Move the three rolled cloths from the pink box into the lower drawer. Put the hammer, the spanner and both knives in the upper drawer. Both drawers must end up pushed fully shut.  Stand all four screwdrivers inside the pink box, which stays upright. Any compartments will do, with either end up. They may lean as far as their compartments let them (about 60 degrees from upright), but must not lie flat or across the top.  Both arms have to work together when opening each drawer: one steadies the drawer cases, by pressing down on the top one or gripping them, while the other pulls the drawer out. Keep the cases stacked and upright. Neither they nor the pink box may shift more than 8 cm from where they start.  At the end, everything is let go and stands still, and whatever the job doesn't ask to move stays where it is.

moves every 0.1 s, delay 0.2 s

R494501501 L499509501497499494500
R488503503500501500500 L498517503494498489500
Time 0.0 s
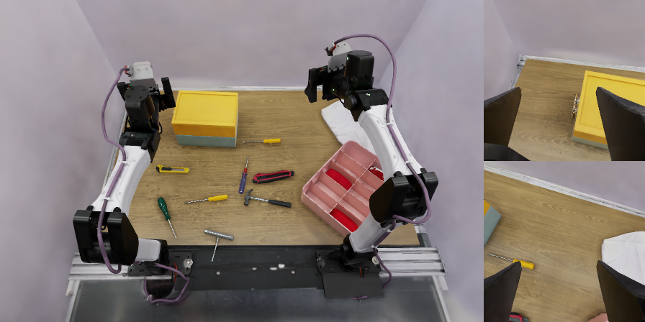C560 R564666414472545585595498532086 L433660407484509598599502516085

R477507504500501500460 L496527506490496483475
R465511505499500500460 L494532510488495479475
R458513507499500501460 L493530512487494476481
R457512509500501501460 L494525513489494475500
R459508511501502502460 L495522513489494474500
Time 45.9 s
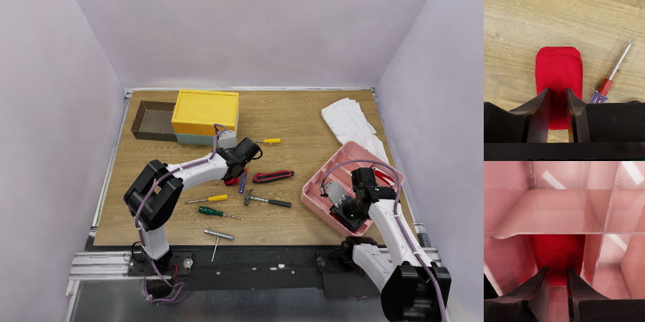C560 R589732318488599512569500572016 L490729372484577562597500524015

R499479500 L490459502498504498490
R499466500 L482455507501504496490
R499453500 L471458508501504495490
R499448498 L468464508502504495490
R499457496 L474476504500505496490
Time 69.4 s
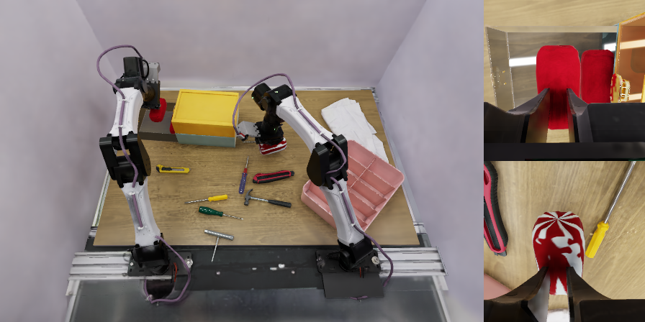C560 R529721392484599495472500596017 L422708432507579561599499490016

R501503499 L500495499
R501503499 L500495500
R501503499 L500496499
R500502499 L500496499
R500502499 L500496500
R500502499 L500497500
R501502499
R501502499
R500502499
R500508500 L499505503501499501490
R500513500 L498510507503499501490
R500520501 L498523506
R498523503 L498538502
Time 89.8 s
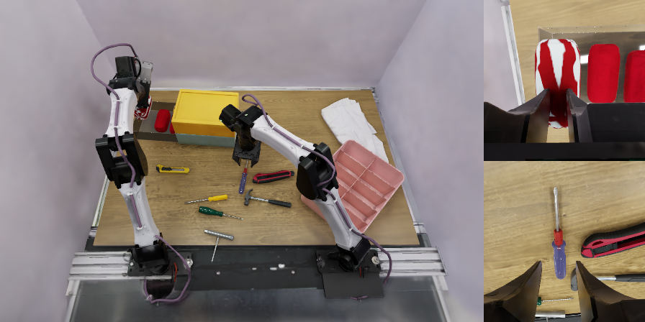C560 R506724375505598518598499481039 L408706433491576564597520490015

L500502499
L500502499
L501502499
L501502499
L501502499
L500502499
R497507501502500501500 L500507503501500501490
R494514502503499502500 L499511506503500501490
R495525501 L499524505
R497531501501498502500 L499537503501500500490
R496528503502499503500 L499542501499500500490
R494523506503499503500 L500541502
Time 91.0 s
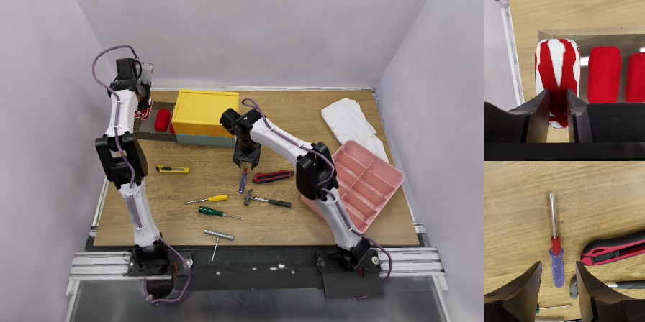C560 R507730374506598517598497481039 L408709433490575565597521490015

R494520507503499503500 L500535503
R495520506502499503500 L500532502
R499523503 L499527502500500500490
R501525499499500500500 L499524502
R500520498 L500520501
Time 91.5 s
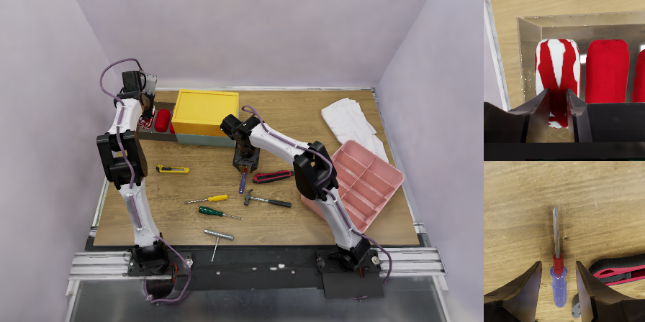C560 R506737375504598519598499483039 L408721432491576564597520490015

R500515499 L501521499
R500515499499500500461 L501519498497500500519
R501516498499500500461 L500516498498500500519
R503514496498500499475 L500515498498500500518
R503511495497500498489 L500515498
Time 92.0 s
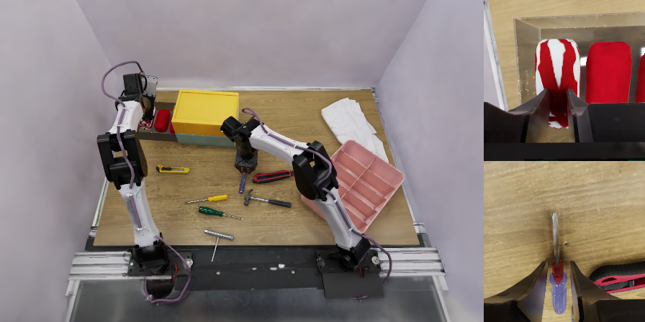C560 R506739375504598520599499483019 L408723433490575565597521490024

R504504494497500498489 L501510492496500500500
R505498494497500498489 L502504487494500499500
R500484500500498500490 L503490483494500499500
R495470507504496502490 L504478477494500499500
R500459507510491505490 L505463475495501498500
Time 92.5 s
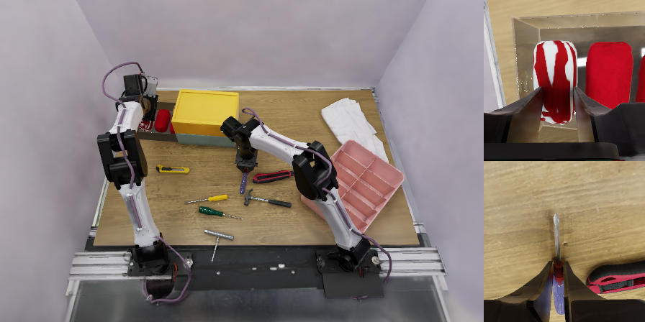C560 R507739375505598519599498483012 L408724432491576565597521490033

R509454503513487505490 L505450477498503497500
R521453497515485505490 L494450481499504496467
R522449499518484507490 L484455485500504495467
R523454503519484509490 L470477487499504494478
R525461505519484508490 L464497486497503494500
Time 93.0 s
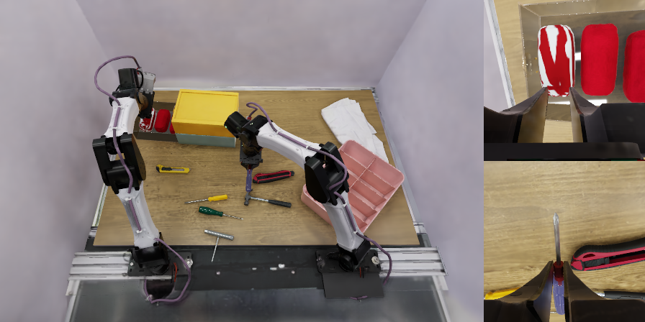C560 R510727373500596527600501495012 L409712427493577563598518488011

R526466506519484508490 L466514489496504493500
R526468505519483508490 L471524494496505493500
R525468504519483509490 L479536499496506493500
R523466503519482510490 L484549500495506492500
R521466502518481510490 L493552500495505493500
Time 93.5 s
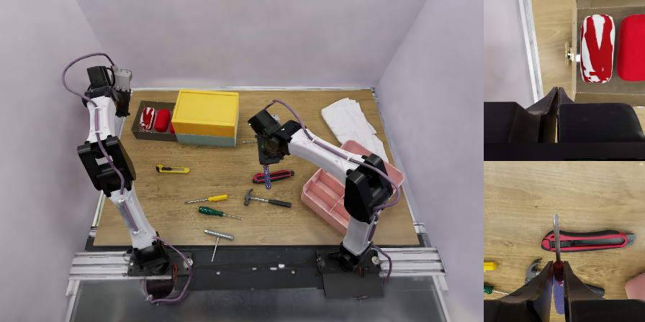C560 R524713371488589543599506514012 L392708424496576565598514489000

R520468500518480510490 L499550500496505493500
R519469499518479510490 L505544499496504494500
R520471498518479511490 L508539498496503495500
R519470497518478511490 L507531499496503496500
R518470497519477511490 L506525498497502497500
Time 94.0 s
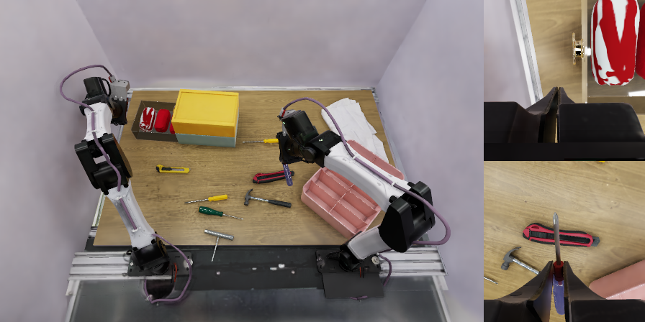C560 R537702369474579555594509532012 L389721423503578562599508486000

R518472495520476511490 L505520499497502497500
R518475494520475511490 L505519499497502497500
R520478493520476510490 L505518498497502497500
R521478493521477510490 L504518498497502497500
R520483494520478509490 L504517498497502497500
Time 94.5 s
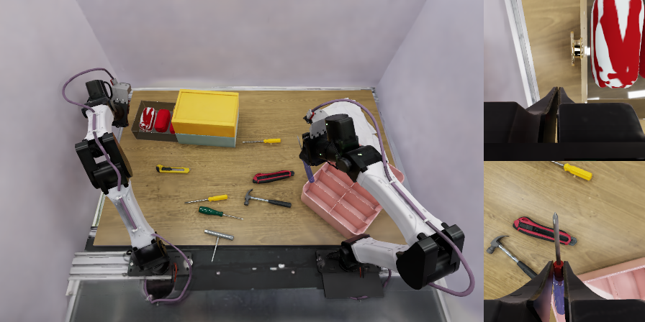C560 R552693366457565563586509549012 L389723423503579562599508485000

R517488495519480508490 L503514497497501498500
R511491496517482507490 L503508498
R500493497513484506490 L502502498
R496497497511485506490
R495500498511487506490 L499498499
